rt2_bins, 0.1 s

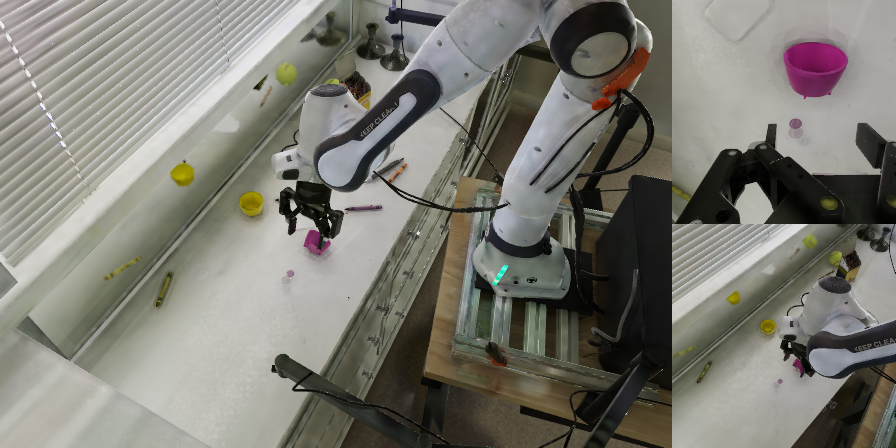R 436 152 82, 7 28 -96, -96 27 1, 74. Camera 196 800 1004, 16 -60 -78, -96 -27 1

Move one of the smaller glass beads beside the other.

0 131 136 126 122 130 127 42
